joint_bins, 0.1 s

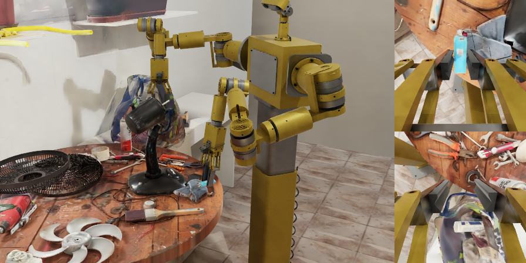R joints -8 50 43 -94 84 126 -9, 398 -330 238, 3 3 -100, 96 -29 2, 44. L joints 15 77 -12 -109 -71 109 -117, 359 205 84, 16 4 -99, 18 -98 -1, 23. Camera 932 1679 863, -32 -88 -34, -94 34 0

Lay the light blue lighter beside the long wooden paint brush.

126 136 124 142 119 120 92 89 127 114 124 124 126 126 149 32
